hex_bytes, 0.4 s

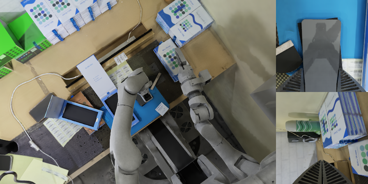R 192 1223 351, -24 35 91, 9 94 -33, 0. L -6 1377 206, -6 99 9, -83 0 -55, 69. Camera 1403, 0 99 12, 100 0 0

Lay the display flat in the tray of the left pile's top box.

800800800800800800FFF7C49A46997E87DC6EC742
